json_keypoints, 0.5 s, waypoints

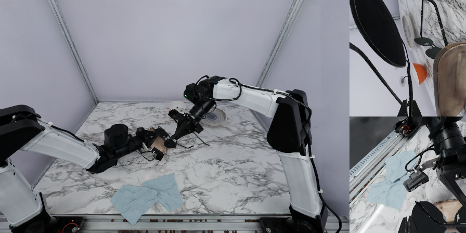R 250 -14 185, -49 65 -58, 83 55 -8, 2. L 317 76 122, 66 -71 -22, -1 29 -96, 6. Camera -94 0 571, 77 -1 -64, 0 -100 1
{"right": {"points": [308.9, -91.8, 254.1, 240.5, -19.8, 185.8, 258.9, -7.4, 184.0]}, "left": {"points": [237.4, 161.7, 148.5, 316.9, 79.7, 109.3, 317.1, 72.2, 134.3]}}

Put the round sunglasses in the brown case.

{"right": {"points": [308.8, -91.9, 254.1, 233.7, -24.4, 186.5, 265.2, -3.3, 183.3]}, "left": {"points": [237.0, 162.2, 147.1, 316.6, 79.5, 110.6, 316.7, 73.7, 129.8]}}
